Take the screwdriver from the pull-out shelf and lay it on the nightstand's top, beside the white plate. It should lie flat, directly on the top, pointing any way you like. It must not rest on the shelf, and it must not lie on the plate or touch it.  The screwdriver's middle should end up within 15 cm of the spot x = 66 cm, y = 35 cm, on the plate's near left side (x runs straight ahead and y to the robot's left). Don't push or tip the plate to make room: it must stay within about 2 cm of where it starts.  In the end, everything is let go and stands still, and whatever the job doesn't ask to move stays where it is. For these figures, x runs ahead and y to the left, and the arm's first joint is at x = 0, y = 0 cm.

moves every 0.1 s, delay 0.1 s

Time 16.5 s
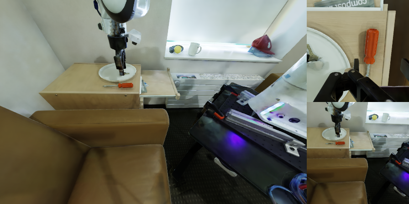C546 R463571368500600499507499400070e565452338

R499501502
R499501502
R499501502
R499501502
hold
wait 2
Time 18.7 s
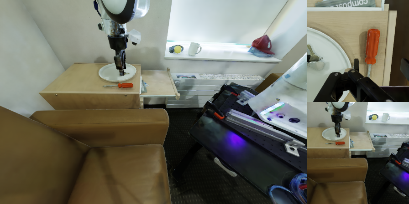C546 R463572369500600500506500400070e565452338

done
